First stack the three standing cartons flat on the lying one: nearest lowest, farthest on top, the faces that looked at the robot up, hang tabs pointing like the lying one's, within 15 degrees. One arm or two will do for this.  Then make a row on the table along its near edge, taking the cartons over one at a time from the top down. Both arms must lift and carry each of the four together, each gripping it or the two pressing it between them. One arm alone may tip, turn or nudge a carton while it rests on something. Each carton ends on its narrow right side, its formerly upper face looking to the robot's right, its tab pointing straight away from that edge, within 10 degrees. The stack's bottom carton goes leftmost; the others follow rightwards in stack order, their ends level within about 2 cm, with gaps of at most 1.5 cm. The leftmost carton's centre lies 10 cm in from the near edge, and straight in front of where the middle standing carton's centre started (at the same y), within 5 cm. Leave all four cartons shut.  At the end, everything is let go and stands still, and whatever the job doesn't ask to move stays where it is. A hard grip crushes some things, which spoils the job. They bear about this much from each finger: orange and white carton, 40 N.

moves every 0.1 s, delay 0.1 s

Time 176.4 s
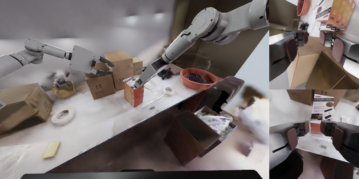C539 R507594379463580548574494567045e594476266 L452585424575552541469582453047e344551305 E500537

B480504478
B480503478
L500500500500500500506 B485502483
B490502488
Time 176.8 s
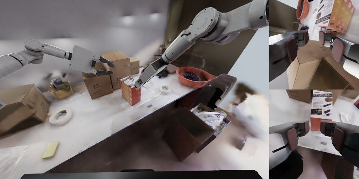C538 R501594380463580548574494567045e590476268 L447584425575552541469582453045e339550305 E500537

B494501493
hold
hold
L500500500500500500506
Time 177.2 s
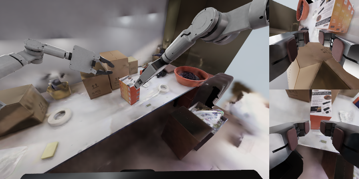C538 R506594380463580548574494567045e594476267 L451584425575552541469582453044e344550305 E500537

hold
hold
hold
L500501500500500500507
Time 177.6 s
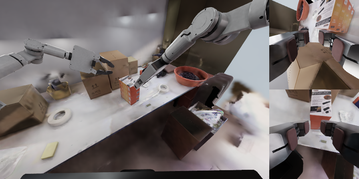C538 R506594380463580548574494567046e594476267 L451584425575552541469582453043e344550305 E500537

hold
hold
hold
L500500500500500500505
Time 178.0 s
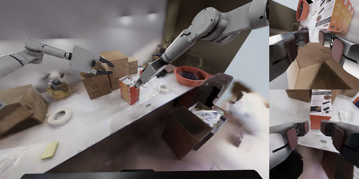C538 R506594380463580548574494567046e594476267 L451584425575552541469582453042e344550305 E500537

hold
hold
hold
hold
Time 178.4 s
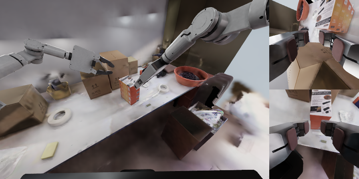C538 R506594380463580548574494567046e594476267 L451584425575552541469582453041e344550305 E500537

L500500500500500500506
hold
hold
hold
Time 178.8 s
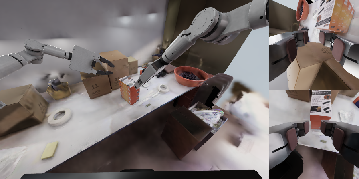C538 R506594380463580548574494567045e594476267 L451584425575552541469582453043e344550305 E500537

hold
L500500500500500500505
hold
hold
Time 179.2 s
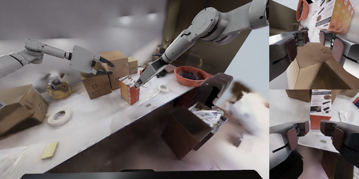C538 R506594380463580548574494567045e594476267 L451584425575552541469582453044e344550305 E500537

hold
L500500500500500500506
hold
hold
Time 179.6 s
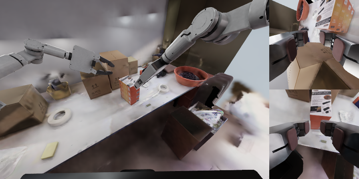C538 R506594380463580548574494567045e594476267 L451584425575552541469582453045e344550305 E500537

hold
L500500500500500500506
hold
hold
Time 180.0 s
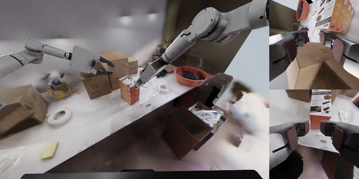C538 R506594380463580548574494567045e594476267 L451584425575552541469582453047e344550305 E500537

hold
hold
hold
hold
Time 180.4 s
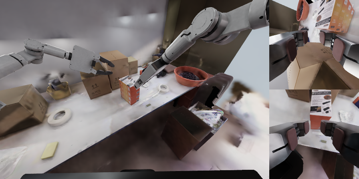C538 R506594380463580548574494567046e594476267 L451584425575552541469582453047e344550305 E500537

hold
hold
L500500500500500500506
hold
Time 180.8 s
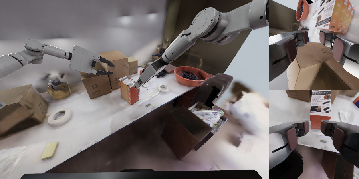C538 R506594380463580548574494567046e594476267 L451584425575552541469582453047e344550305 E500537

hold
hold
hold
L500500500500500500505
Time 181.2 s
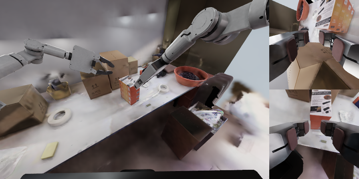C538 R506594380463580548574494567046e594476267 L451584425575552541469582453045e344550305 E500537

hold
R499505503499501499500 L502505502
R498510506498501499500 L505510505
R498510507498500499500 L506511505
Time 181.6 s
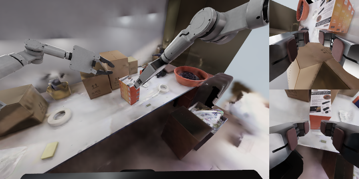C538 R506594381464580548574494567045e592476267 L452585425575552541469582453043e344550306 E500537

R498511506497500499500 L506513505
R498512507 L507512505
R498512507498501499500 L507512505
R498512506 L506512505
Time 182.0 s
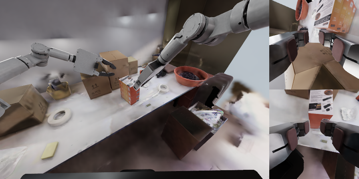C538 R505599384465582545575495567045e589478273 L454590428575552541469582453042e346553307 E500537

R498511506498500500500 L506512505500501500505
R498512505497500500500 L506512505
R498511507498501499500 L507512504
R498512506498501499500 L507512503
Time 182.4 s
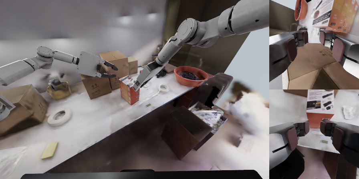C538 R504604386466584543575497566045e587481277 L457595430575552541468582453044e348555309 E500537

R498512506498500499500 L507512504
R498512507498500499500 L507512504500500500505
R498511507498501499500 L507512504
R498512506497501499500 L507512504
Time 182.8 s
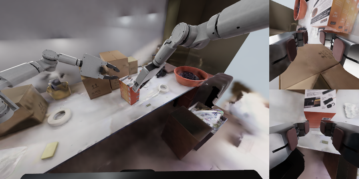C538 R503609389468586540575497566046e584484282 L460600432575552541468582453046e350557311 E500537

R498511506e499509514 L507511503
R498509505e502507513 L506510502500501500506
R498508504498500500500 L506509501
R497504506 L506505498
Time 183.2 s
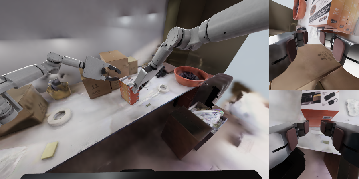C538 R502613391469587538576499565046e582488287 L462604433575552540468583453047e352560312 E500537

R495501507 L506502494
R495501505 L505500494
R496500505 L505499494499500500506
R496499505 L504500494
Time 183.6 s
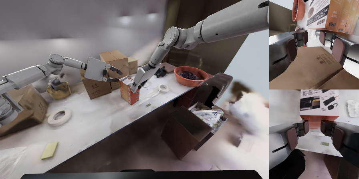C538 R501613394469588537576499565046e581490289 L465606431575552540468582453046e352560312 E500537

R497498504 L502500496
R498497502 L501498498
R499496500 L501496499
R500493500e506498501 L500492500
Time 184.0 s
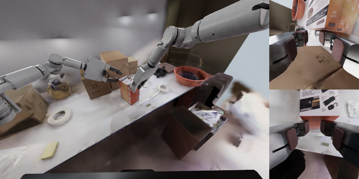C538 R500613394470588536576499565045e580491290 L464606431575553540468582453045e351559311 E500537

R500490501e507498501 L500489500
R498486501 L501487500
R499486501 L500487500
R500492501 L500492500
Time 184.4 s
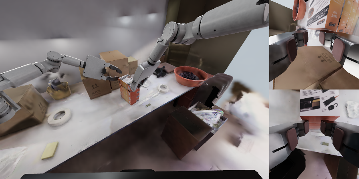C538 R500610394470588536576499565046e581490290 L464601431575553540468582453045e351557312 E500537

R500498501 L501497500
hold
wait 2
R497497496495500504500 L497497496499501500500
R494493492490500508500 L495493491498502501500
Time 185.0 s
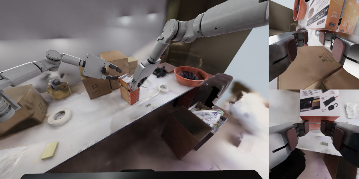C538 R500608394469588535576501565046e581491290 L464600430575553540467582453045e351556312 E500537

R496494496492500506500 L497494494
R497495496494500505500 L497493494498501500500
R495494492492499506500 L496492491497501500500
R495492492491500507500 L495491491497501501500
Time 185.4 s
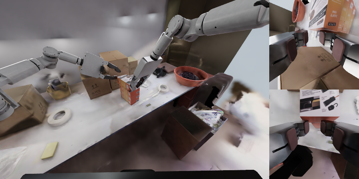C538 R498606390461589524575516564046e587494297 L462597427575555537466580451045e352554312 E500537

R495493493492500507500 L495490490498502501500
R495494492492499507500 L496490491498501501500
R495493491492500507500 L495491490497501501500
R496495494495500505500 L497493493
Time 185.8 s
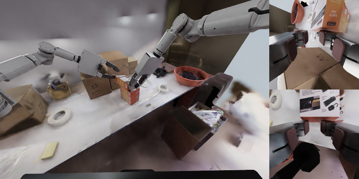C538 R495603386452587512572531562046e591498303 L460594423575557533463578449045e352551311 E500537

R496497493495500506500 L497495493499501500500
R495496490494500507500 L495496489498501501500
R495497489493500508500 L495495488
R495497492494500506500 L496495490498501500500
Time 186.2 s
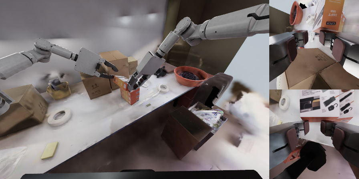C538 R493601382444583504568543559046e596501306 L458592419575559531462576447045e351549311 E500537

R496500492495501506500 L496498491
R495502489494501508500 L497500490498501501500
R495502488494501508500 L496501487
R496502491495501506500 L497500490
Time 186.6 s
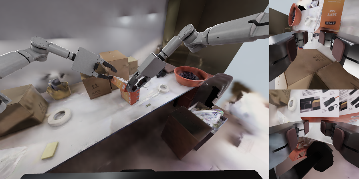C538 R491601377436577497563555555046e602504309 L457591415575560528461574446045e350547309 E500537

R497504491496501506500 L497502492499501501500
R496506491496502507500 L497504491
R496507490495502507500 L498505490498501500500
R496507490495502508500 L497506489
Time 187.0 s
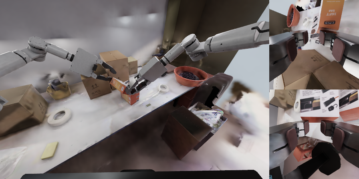C538 R489603372429570494558564550045e609507311 L455592411574561526459573446045e347547308 E500537

R498505494497501504500 L499503494
R499506494497501504500 L499504495499501501500
R497508493496502506500 L499507493
R497510491495502506500 L499508492
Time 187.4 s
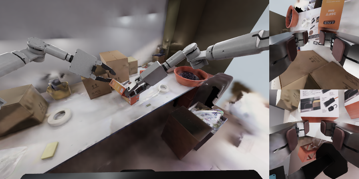C538 R487606369423563492553571546045e615510313 L455594408574562525458572445045e346548307 E500537

R497509491496502506500 L499508492499501500500
R498508493496502506500 L499508493
R498509493496502506500 L499509493499501500500
R498511493496503506500 L499510492
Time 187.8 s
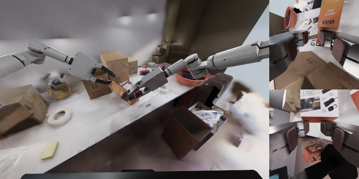C538 R486609365417555490548578540045e622516315 L454597405574562523457572445045e344549305 E500537

R497511492496503506500 L499510493499501501500
R497511491496502506500 L499509493
R498510492496502506500 L500510493499501500500
R499507496497502504500 L500507495
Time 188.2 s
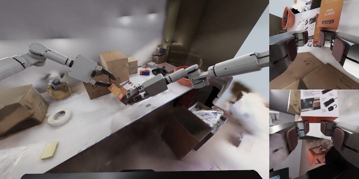C538 R484614361412547490542584534045e629523317 L454602402574563522455571445045e343550305 E500537

R499508495497502504500 L500507496
R498509493496502505500 L500509494499501501500
R498512492495503505500 L500511493
R497512492496503505500 L501510494
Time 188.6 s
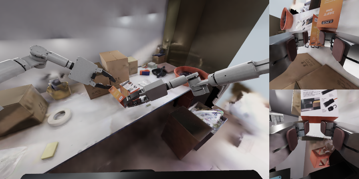C538 R484617359409541491537588529045e633530319 L454605400574564520454570445045e342552304 E500537

R498511492496503506500 L501511493499501500500
R499508495497502504500 L500507495
R499508496497502504500 L500507495499501500500
R497509494497502505500 L501509494500502501500
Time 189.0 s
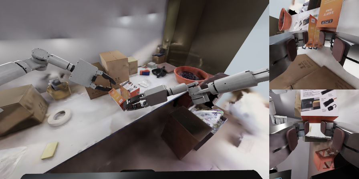C538 R482621356406534492531592524045e638539320 L454609398574564519454570445045e341553303 E500537

R498512492496503506500 L501511493
R498511492495503506500 L501511493
R498512492495503505500 L501511493499501500500
R498508495497501503500 L500507496
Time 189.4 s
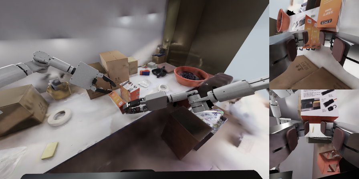C538 R481626352404525494524595518045e642549321 L454613396574565518452569446045e340555303 E500537

R499507496497501504500 L501507496499501500500
R498510494497503505500e509528498 L501509494
R497512492496503505500e510530497 L501511493500501501500
R498509493496503505500 L501510493e499499499
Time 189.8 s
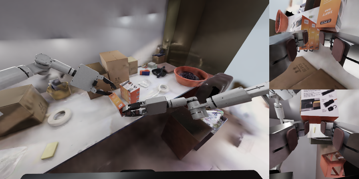C538 R480629349402519495518597513045e645558321 L454617394574566516451569447045e339556303 E500537

R498510493496502504500 L501508494499501500500
R499507495497502503500 L500506495
R499506496498502503500 L501505497500501501500
R498506496497501504500 L501506496
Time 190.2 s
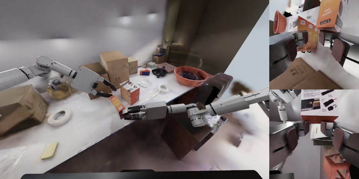C538 R479632347401513498513599509045e646567320 L454620392573566515449568447045e338557302 E500537

R498507496497501503500 L501506496
R499507497498502502500 L501506496500501500500
R499505496498501503500 L501505496
R499504497498501503500 L501504497
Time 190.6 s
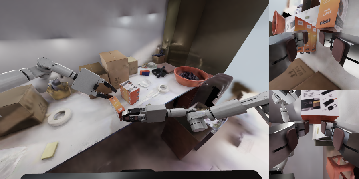C538 R479635345400509499509599505045e647573319 L455623391573567514448568448045e338558302 E500537

R499505497 L501504497
R499504497498501502500 L501504497
R499503498 L500503498
R499503499499501501500 L500502498500501500500
